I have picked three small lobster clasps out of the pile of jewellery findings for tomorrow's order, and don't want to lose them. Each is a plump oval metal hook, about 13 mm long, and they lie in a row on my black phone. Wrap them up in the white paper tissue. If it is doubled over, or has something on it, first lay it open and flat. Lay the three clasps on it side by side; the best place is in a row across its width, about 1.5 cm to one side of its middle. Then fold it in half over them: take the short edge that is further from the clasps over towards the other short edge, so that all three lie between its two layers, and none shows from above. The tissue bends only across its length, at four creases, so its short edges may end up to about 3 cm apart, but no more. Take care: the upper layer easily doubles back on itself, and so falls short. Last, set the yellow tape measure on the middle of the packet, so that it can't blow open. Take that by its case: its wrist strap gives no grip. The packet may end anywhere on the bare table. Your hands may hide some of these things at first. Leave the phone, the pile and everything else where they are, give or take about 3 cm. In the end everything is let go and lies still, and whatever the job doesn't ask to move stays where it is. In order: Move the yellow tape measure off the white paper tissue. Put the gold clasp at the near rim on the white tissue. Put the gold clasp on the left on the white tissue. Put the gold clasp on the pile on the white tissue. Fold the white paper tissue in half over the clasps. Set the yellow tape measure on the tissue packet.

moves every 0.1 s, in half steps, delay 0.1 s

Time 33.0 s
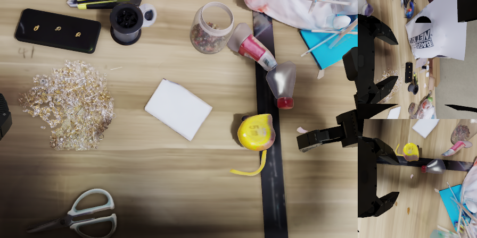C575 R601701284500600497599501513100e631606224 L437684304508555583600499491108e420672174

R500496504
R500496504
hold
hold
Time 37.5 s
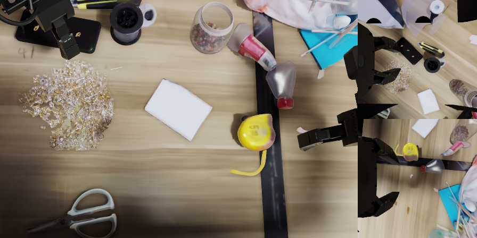C575 R601700285500600498599500513100e631606224 L471695331501600500560500420055e422603280

L511514535501498502478
L515516533501498502490
L520516526
L511516521
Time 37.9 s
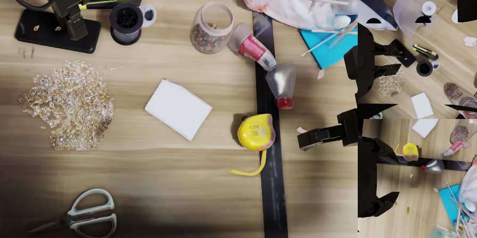C575 R601700285500600498599500513100e631606224 L475698338500600501560500420027e432602282

L506512517
L502514508
L499516503
L498518501
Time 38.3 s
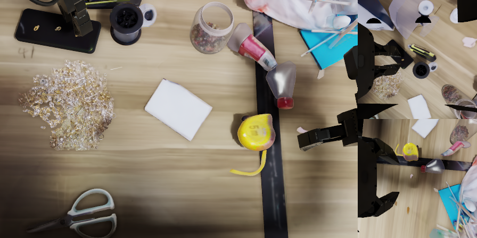C575 R601700285500600498599500513100e631606224 L477700341500600501560501420027e437604282

L501518502
L501518502
L500516500
L500510500
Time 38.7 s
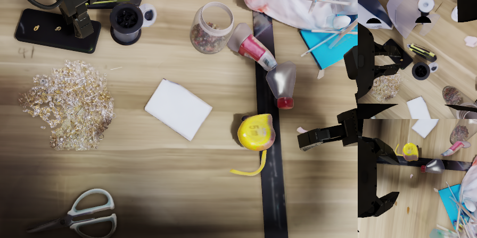C575 R601700285500600498599500513100e631606224 L477703341500600501560501420027e438606282

L498504501
hold
hold
L498516501500500500493
L498526501500500500493
